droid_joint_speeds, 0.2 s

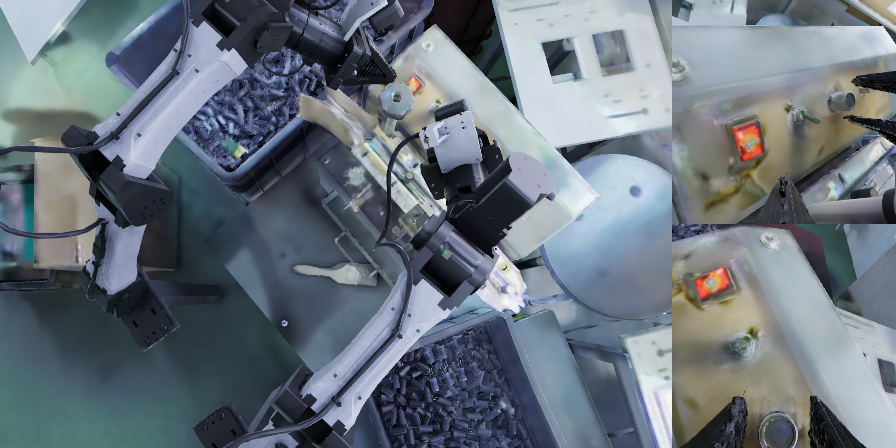R joints 13 138 147 -44 -32 -51, 594 37 338, 56 67 -49, 82 -37 43, 33. L joints 10 130 139 -58 47 4, 558 159 352, 56 -65 -51, -41 -76 51, 0. Camera 316 -47 953, 9 13 -99, 81 -59 0

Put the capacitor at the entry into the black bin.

[0.00, -0.01, 0.00, 0.00, 0.00, -0.02, 0.65, 0.00, 0.00, 0.00, 0.00, 0.00, 0.00, 1.00]
